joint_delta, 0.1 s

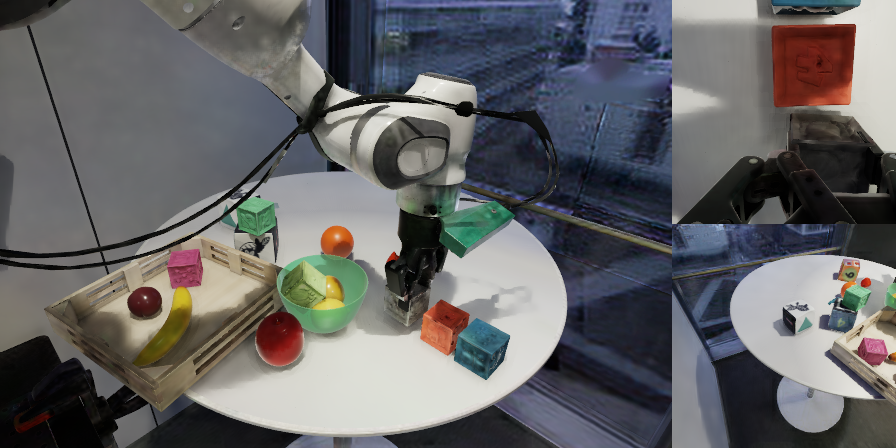R joints -24 39 9 -95 -8 131 -101, 649 -189 60, -3 -1 -100, -100 0 3, 45. Camera 185 -485 494, 61 63 -48, 72 -69 0

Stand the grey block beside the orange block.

R494519504512502522484460
